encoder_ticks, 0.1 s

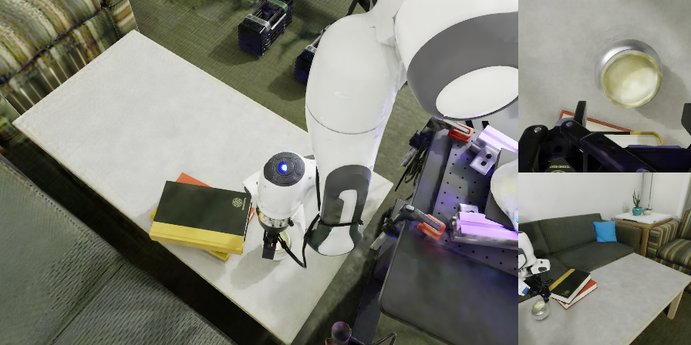R joints 25 63 -1 -119 -4 185 11, 433 212 103, 3 2 -100, -28 96 1, 89. Camera 323 501 1007, 21 -42 -88, -90 -44 0
2337,2759,2042,690,2003,4158,2174,89

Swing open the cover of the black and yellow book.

2118,2720,2164,687,1957,4081,2059,89
